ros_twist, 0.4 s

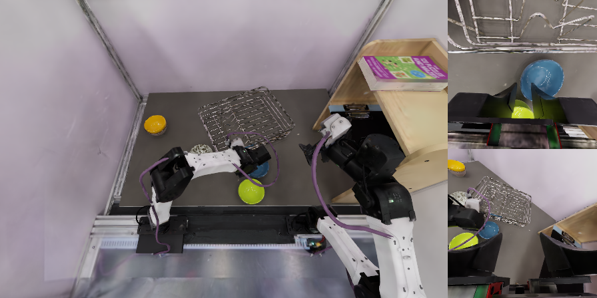R 219 -243 344, 88 41 -25, 48 -80 36, 89. L 241 -49 53, 53 2 -85, 38 -90 22, 32. Camera -111 19 854, 49 3 -87, 0 -100 -4

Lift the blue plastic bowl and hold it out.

right_twist: {linear: {x: 0.000, y: 0.000, z: 0.000}, angular: {x: 0.00, y: 0.00, z: 0.00}}
right_gripper: {position: 0.089}
left_twist: {linear: {x: 0.001, y: -0.001, z: -0.001}, angular: {x: 0.00, y: 0.00, z: 0.00}}
left_gripper: {position: 0.031}
